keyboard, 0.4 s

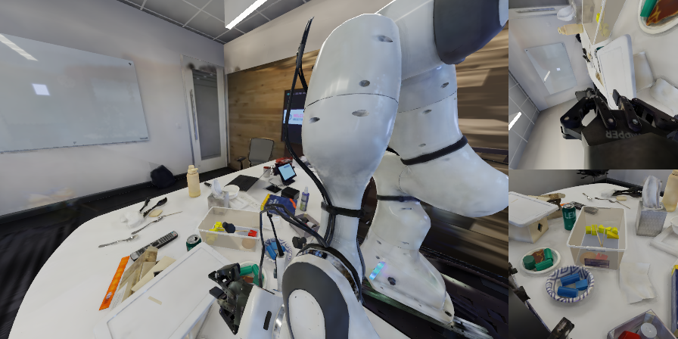R -90 410 257, -75 35 56, 11 90 -42, 35. Camera 649, 1 34 94, 100 -3 0

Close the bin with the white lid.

> a4 f29 s15 i7 q3 j1
